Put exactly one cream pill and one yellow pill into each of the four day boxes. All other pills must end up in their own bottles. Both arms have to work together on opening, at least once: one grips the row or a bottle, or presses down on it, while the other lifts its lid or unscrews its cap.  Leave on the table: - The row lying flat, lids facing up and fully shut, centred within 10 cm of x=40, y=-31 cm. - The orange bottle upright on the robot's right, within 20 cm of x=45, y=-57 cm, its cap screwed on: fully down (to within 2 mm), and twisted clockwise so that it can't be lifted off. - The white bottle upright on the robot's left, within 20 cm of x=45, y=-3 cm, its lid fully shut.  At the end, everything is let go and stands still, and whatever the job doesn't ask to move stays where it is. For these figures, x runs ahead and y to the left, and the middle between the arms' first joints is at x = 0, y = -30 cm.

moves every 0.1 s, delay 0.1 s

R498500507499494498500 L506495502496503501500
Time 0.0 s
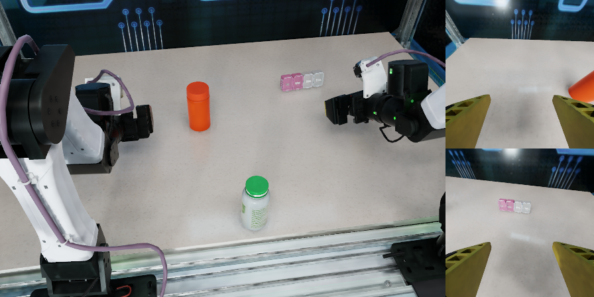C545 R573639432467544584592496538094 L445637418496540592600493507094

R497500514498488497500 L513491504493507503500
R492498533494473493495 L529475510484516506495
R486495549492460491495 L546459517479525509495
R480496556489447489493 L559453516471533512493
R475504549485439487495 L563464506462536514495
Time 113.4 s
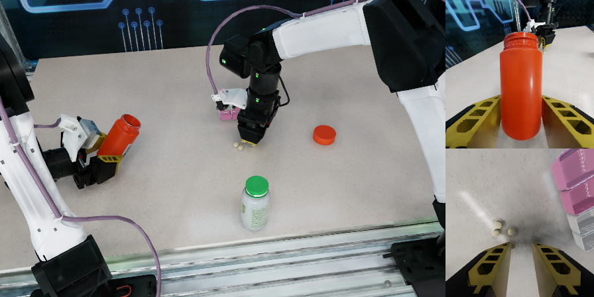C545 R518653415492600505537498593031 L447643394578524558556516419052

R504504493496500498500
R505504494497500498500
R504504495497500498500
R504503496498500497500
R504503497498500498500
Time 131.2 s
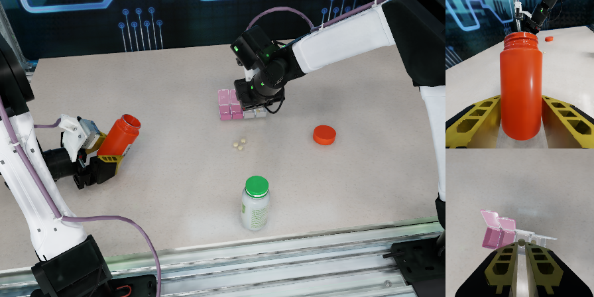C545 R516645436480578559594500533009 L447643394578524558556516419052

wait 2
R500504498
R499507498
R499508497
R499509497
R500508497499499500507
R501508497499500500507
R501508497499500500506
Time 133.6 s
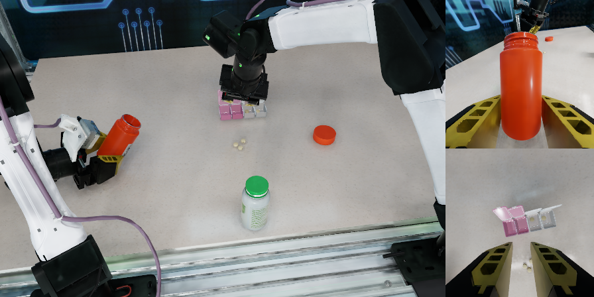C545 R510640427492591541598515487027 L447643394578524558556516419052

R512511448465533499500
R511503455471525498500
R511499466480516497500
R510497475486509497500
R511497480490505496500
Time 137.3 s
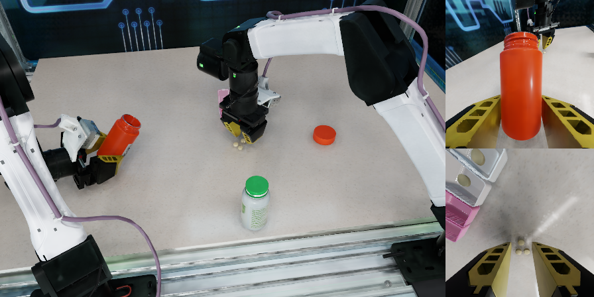C545 R512653411502600505575502434030 L447643394578524558556516419052

R499506499
R499505499
R499503500
hold
hold
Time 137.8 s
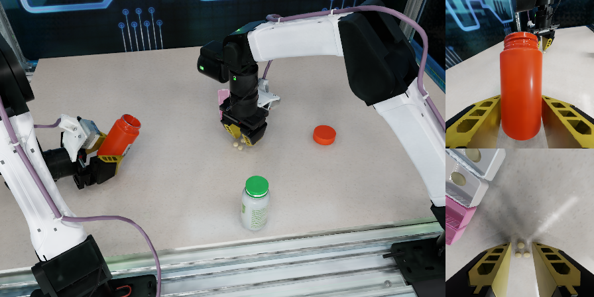C545 R512654411501600505575502434030 L447643394578524558556516419052

hold
hold
hold
hold
R501500500500500499477
R501500500500500499477
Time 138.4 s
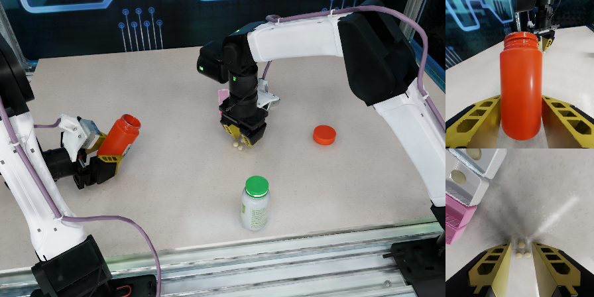C545 R512654411501600505576503435030 L447643394578524558556516419052

R501500500500500500488
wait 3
R501494500
R501489500
R501476500
R501463499
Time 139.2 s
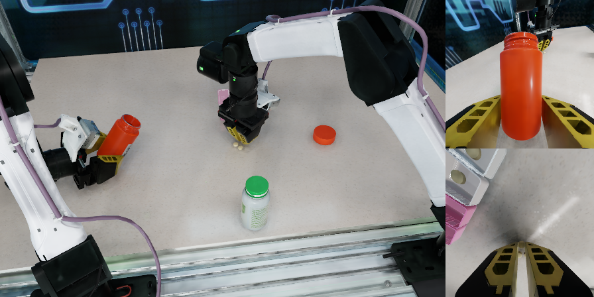C545 R512654411501600505576502435009 L447643394578524558556516419052

R500457504503495499500
R500457506507490498500
R502467513514478496500
R502474520521468494500
R500475530528459494500
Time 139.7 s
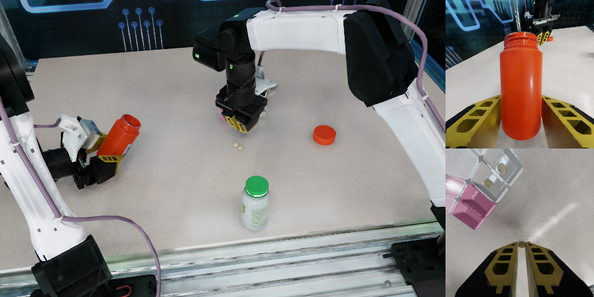C545 R511648413504599510582503443009 L447643394578524558556516419052

R494470539533454496500
R487464547537451499500
R482460552539449500500
R479462551537454501500
R478463552535459503500
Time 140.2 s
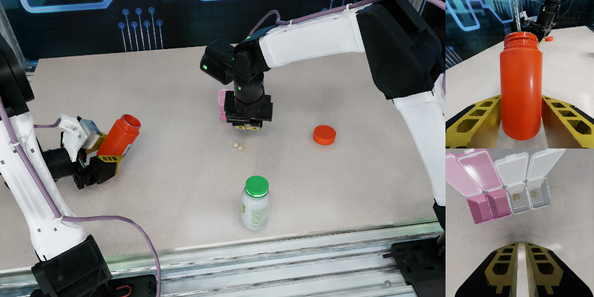C545 R515650420501593537600500497009 L447643394578524558556516419052

R478467549529471505500
R482470545523482507500
R485468540518491508500
R489471533514496508500
R492475525511498506500
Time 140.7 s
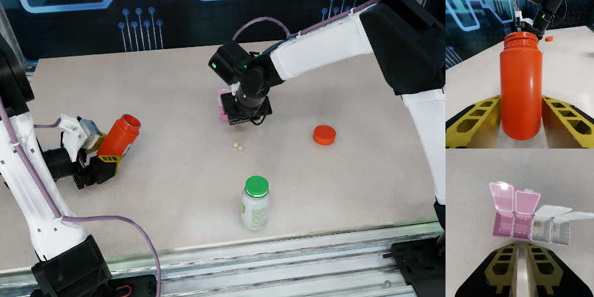C545 R511651429486584552596498529009 L447643394578524558556516419052

R495477520509499505500
R496479518508500505500
R497480517507501505500
R498480517507501505500
R498480517507501505500
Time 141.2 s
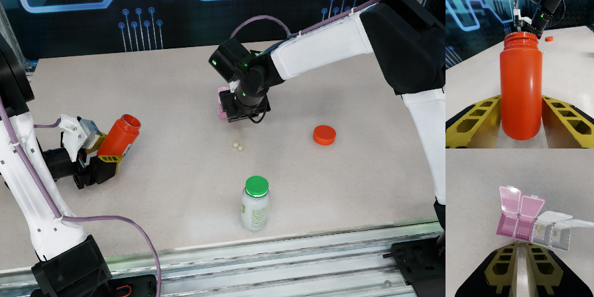C545 R509650431484583554595498531009 L447643394578524558556516419052

R498481515506501504500
R498483511505501504500
R497485506504500503500
R496487503503500503500
R497488502
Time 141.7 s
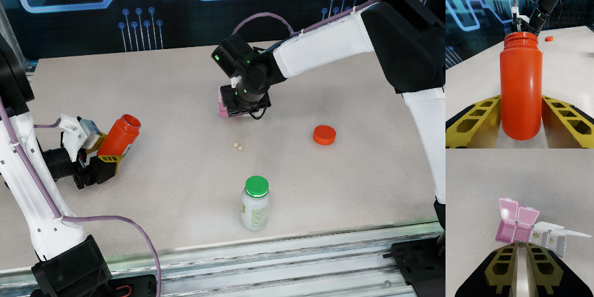C545 R509648435483580558595499530009 L447643394578524558556516419052

R498490500
R499493500
R499497499
hold
R500502499
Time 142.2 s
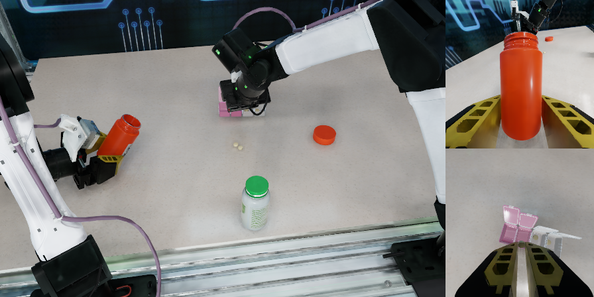C545 R509645435481578559595500530009 L447643394578524558556516419052

hold
R500502499
hold
R500502499
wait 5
R500500503499501499500
R500498507499503499500
R500501509499503499500
R501507510499504499500
R505517506497504498500
R506522504496503497500
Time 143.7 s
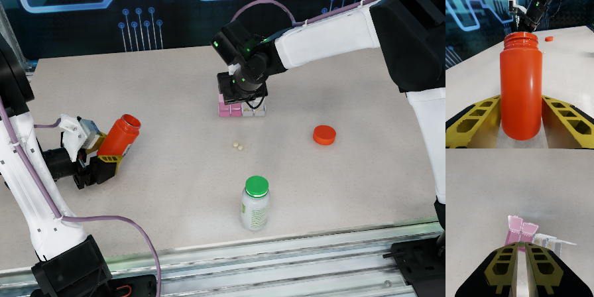C545 R507641437480576561596502529009 L447643394578524558556516419052

R506523503496503496500
R505522502496502496500
R505522502497502496500
R505521502497502497500
R505521502497502497500
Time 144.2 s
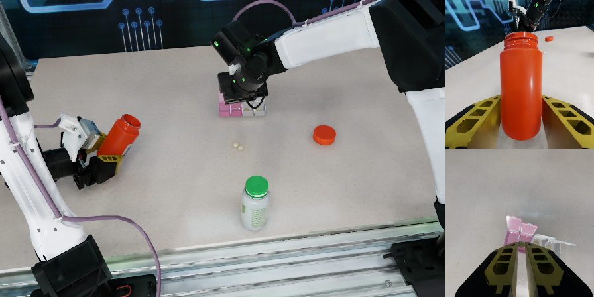C545 R508641438480577561596502528009 L447643394578524558556516419052

R504518502497502497500
R503511501498502498500
R501502501
R500498500
hold
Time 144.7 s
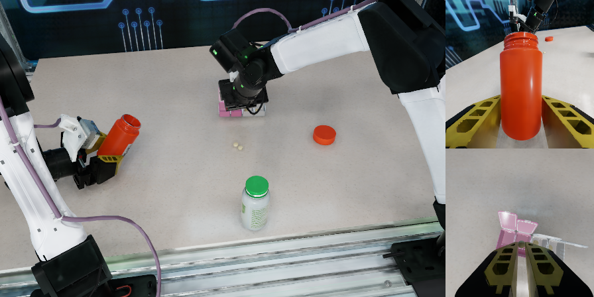C545 R509646438484579560597500526009 L447643394578524558556516419052

hold
hold
hold
hold
hold
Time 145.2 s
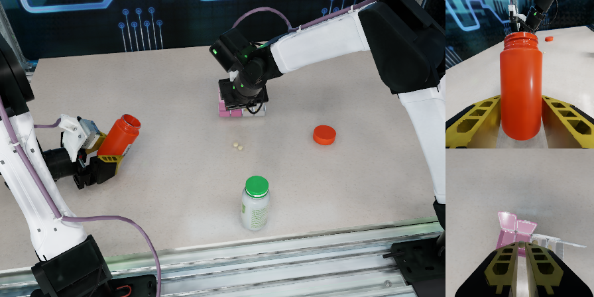C545 R509646438484579559597500526009 L447643394578524558556516419052

R500501500
R500503500
R500503500
R500504500
R500504500500499500507
R500504500500499500507
R500504500500499500506
R500504500
R500504499
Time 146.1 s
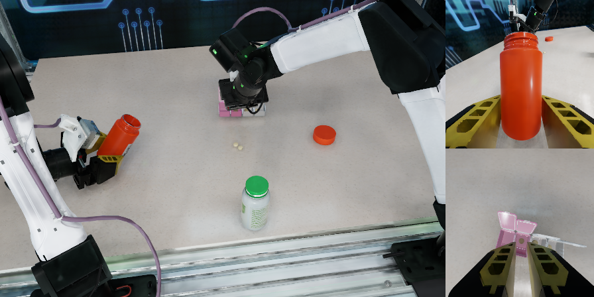C545 R509646438484579559597500526016 L447643394578524558556516419052

R500503500
R500501499
R500498498500500500500
R501490494
R501482490499501500500
R500480476494497497500
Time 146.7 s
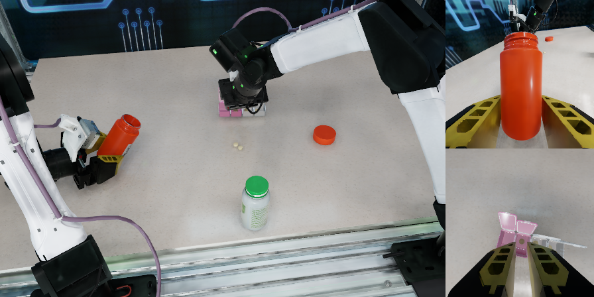C545 R509646438484579560597500526016 L447643394578524558556516419052

R500477465488493494500
R496477451479484491509
R490477440471476489509
R490483433465470487510
R495495427460468484506
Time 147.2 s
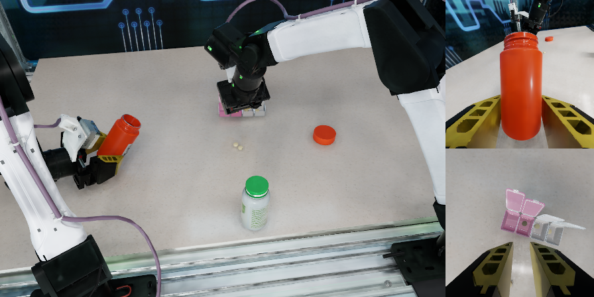C545 R508643429486589543593496537025 L447643394578524558556516419052

R502510432463472483505
R509519437467477483500
R512513449476485487500
R509502463484490492500
R504495474490494496500
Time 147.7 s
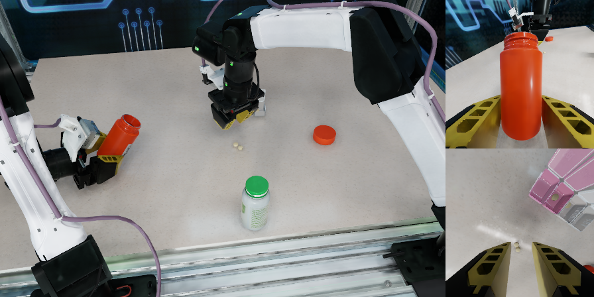C545 R507645416493599511580499559031 L447643394578524558556516419052

R501494480493495498500
R500495482494496499500
R499495482494496499500
R499495484495497499500
R500495489496498499500
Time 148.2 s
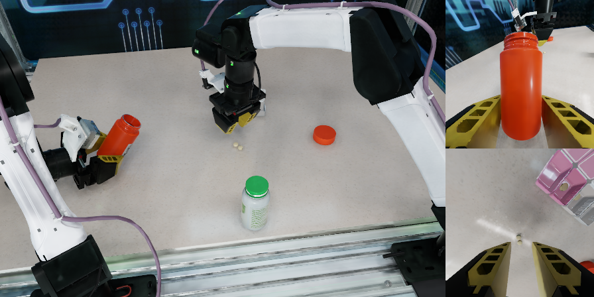C545 R507645413495600506578500562031 L447643394578524558556516419052

R501497495
R502499499
R502501500
R502501501
R501501502
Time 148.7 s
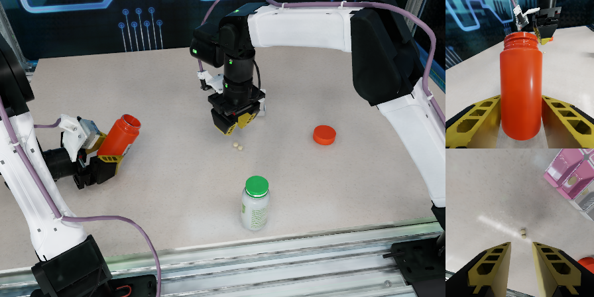C545 R507643410495600503577502564031 L447643394578524558556516419052

R501501502
R501501502
R501501502
R501501502
hold
R502504501
R503507500
R503513500
R503518500
R500517503
R498515504503500502500
R496513505503500503500
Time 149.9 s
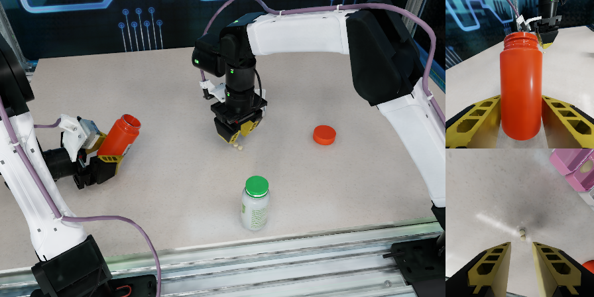C545 R509649409497600501577501564031 L447643394578524558556516419052

R497513505503500502500
R497512505502500502500
R497512505
R498512504
R499512503
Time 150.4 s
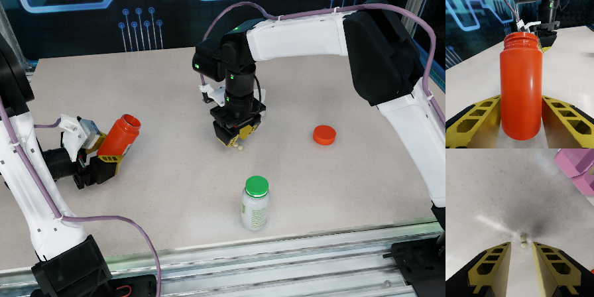C545 R508651409496600503577502564031 L447643394578524558556516419052

R500512502
R501510502
R501509502
R501508502
R501508502
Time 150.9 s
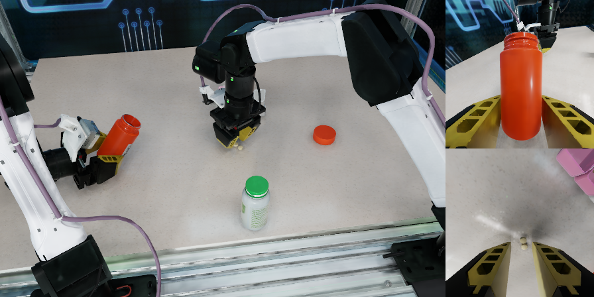C545 R508652409496600503577502564031 L447643394578524558556516419052

R501507502
R501505502
R501502502
hold
hold
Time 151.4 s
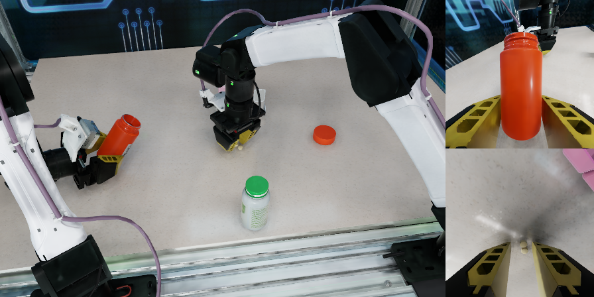C545 R508654409496600502577502564031 L447643394578524558556516419052

hold
hold
hold
hold
R500499500500500500476
R500499500500500500476
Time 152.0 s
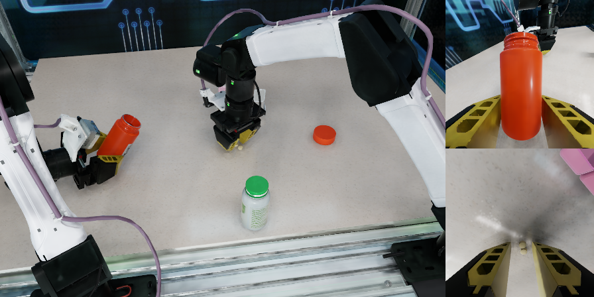C545 R508654410495600503577502564025 L447643394578524558556516419052

R499499500500500500488
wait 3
R499495500
R499490500
R499477500
R499465500
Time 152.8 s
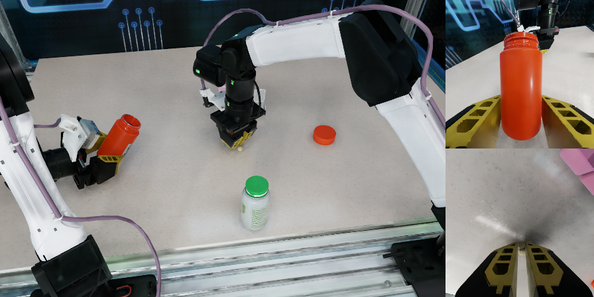C545 R508654410495600503577502564009 L447643394578524558556516419052

R499460504503503502500
R501462506506505502500
R500470520515513506500
R495469536524520511500
R490468552535527517500
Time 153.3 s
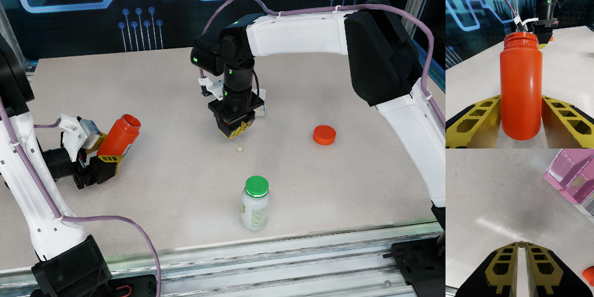C545 R507649412495600505578501562009 L447643394578524558556516419052

R483466566542531522500
R480468568541530522500
R479468566539528522500
R483472554530521518500
R489482542521515513500
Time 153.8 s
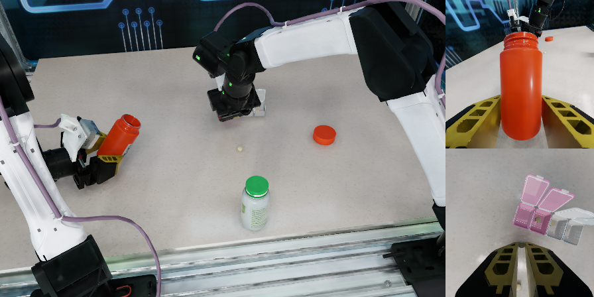C545 R504648429487588546594495535009 L447643394578524558556516419052

R494488530514510509500
R498496522509507506500
R499498515506505504500
R500499510505504502500
R500498507504504502500
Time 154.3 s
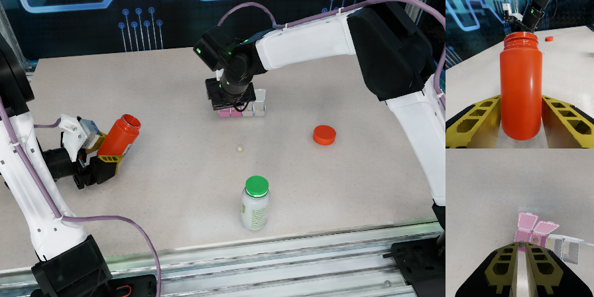C545 R502646436484581556596500527009 L447643394578524558556516419052

R500498507504504502500
R500498506504504501500
R500498506504504501500
R500498505503503501500
R500498503502502501500
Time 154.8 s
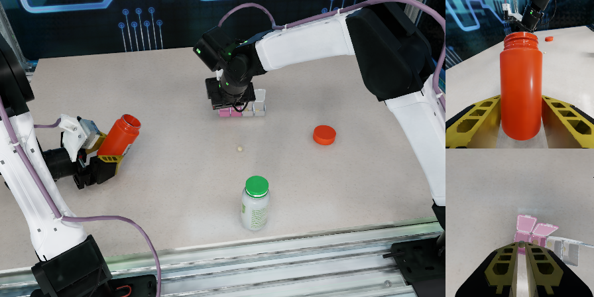C545 R502646438485580558597500525009 L447643394578524558556516419052

R499498502
R500500500
hold
hold
hold
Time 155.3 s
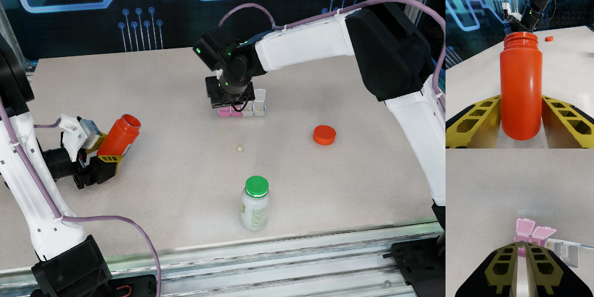C545 R502645438485579560597500524009 L447643394578524558556516419052

R500503499
R500507499
R500507499
R500507499
R499504499500499500507
R499502500500499500507
R499501500500499500506
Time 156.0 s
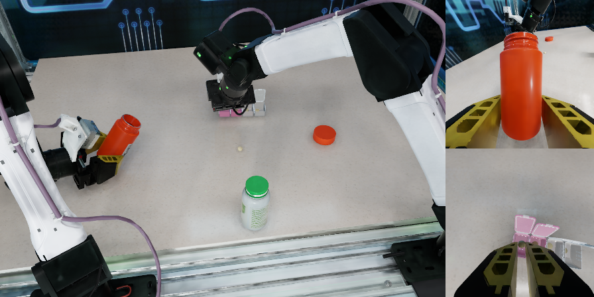C545 R502647438486579560597500524013 L447643394578524558556516419052

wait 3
R499498499
R500495499
R500488494
R500480490499498500500
R504477476494494497500
